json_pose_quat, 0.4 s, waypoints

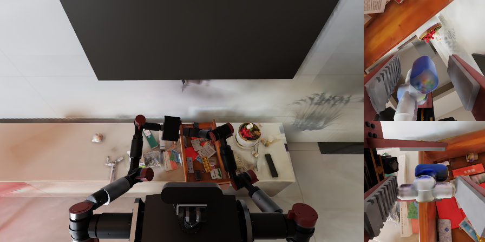R 513 -14 229, 54 33 -77, 8 -94 -34, 51. L 535 -11 208, 4 -96 -27, 83 -12 54, 46. Camera -102 19 1236, 57 1 -82, 0 -100 -1
{"right": {"position": [0.513, -0.014, 0.229], "rotation": [0.179, -0.941, 0.009, -0.288], "gripper": 0.051}, "left": {"position": [0.535, -0.011, 0.208], "rotation": [0.539, 0.696, 0.389, -0.272], "gripper": 0.046}}

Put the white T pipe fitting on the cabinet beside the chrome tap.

{"right": {"position": [0.513, -0.013, 0.229], "rotation": [0.181, -0.941, 0.011, -0.286], "gripper": 0.040}, "left": {"gripper": 0.028}}
